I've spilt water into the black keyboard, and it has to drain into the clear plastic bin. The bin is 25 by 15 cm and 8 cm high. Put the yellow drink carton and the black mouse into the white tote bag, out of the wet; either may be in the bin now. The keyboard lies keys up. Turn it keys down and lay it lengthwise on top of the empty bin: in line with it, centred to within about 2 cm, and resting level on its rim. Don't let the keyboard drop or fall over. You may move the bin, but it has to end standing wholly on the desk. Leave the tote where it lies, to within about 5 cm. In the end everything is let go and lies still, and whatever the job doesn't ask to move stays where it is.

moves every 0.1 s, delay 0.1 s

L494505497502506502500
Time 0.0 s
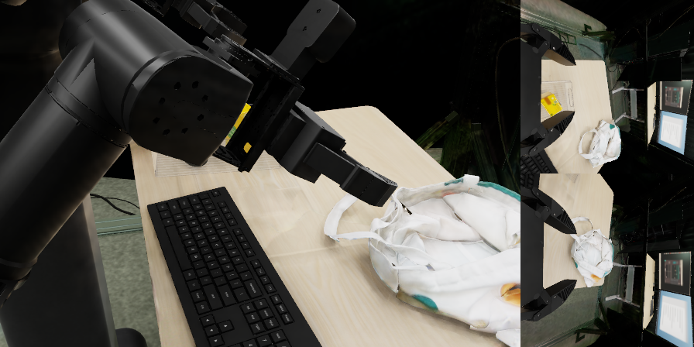C531 R533582386573559536542503409094e427572331 L497584518581559499501497400095e380570484

L488510494503512505500
L480518493505519508500
L476520491506523510500
L472524491507524511494
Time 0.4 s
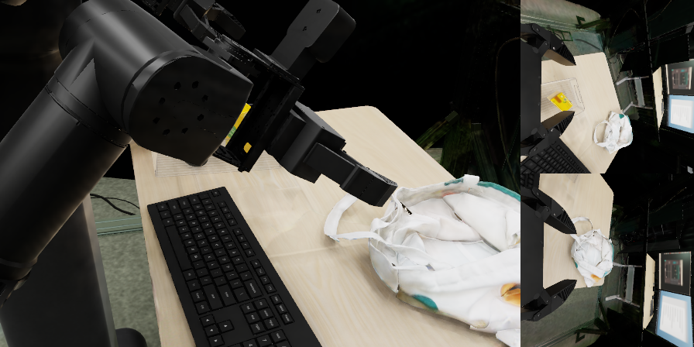C531 R533582386573559536542503409094e427572331 L491589514573566483475503403095e373563492

L473523490507525511494
L471524491507525511492
L472523491507525510494
L472523491507525511495
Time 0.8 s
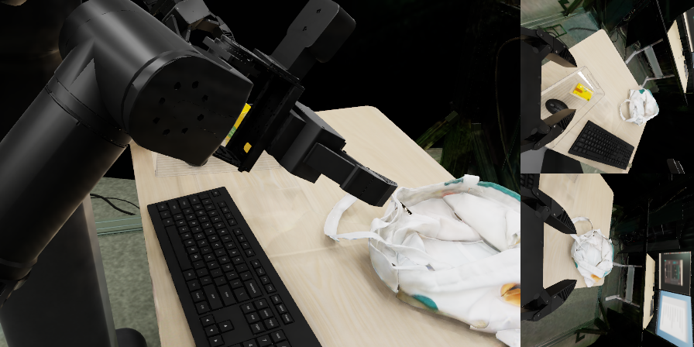C531 R533582386573559536542503409094e427572331 L481597509554578467441507420087e367550506

L473522490507525511500
L474522489507524510495
L474521490506523510500
L478517492505519509500
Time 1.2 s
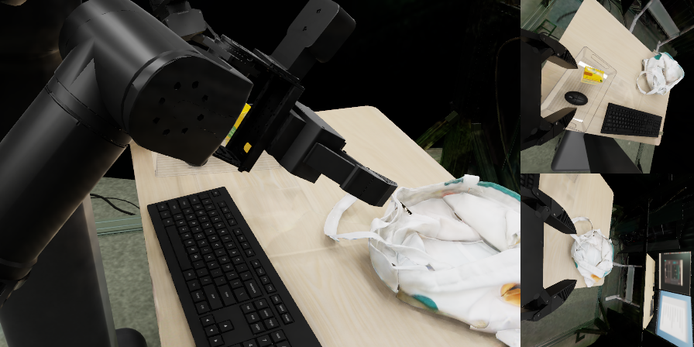C531 R533582386573559536542503409094e427572331 L471605505529587460416504446083e368541516

L483514494504514507500
L490508496502508503500
L496503499
L498501500
